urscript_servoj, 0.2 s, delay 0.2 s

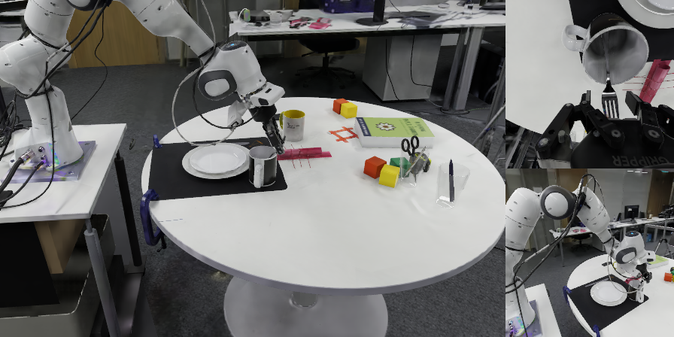R joints -22 35 11 -108 -4 166 -8, 717 -141 121, 40 -1 -92, 5 100 1, 61. Camera 549 -1298 734, 6 86 -51, 100 -7 0
servoj([-0.3870, 0.6191, 0.1849, -1.8904, -0.0690, 2.9026, -0.1476])
rq_move(77)

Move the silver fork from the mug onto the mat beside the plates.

servoj([-0.3790, 0.6231, 0.1790, -1.8816, -0.0766, 2.9036, -0.1484])
rq_move(193)
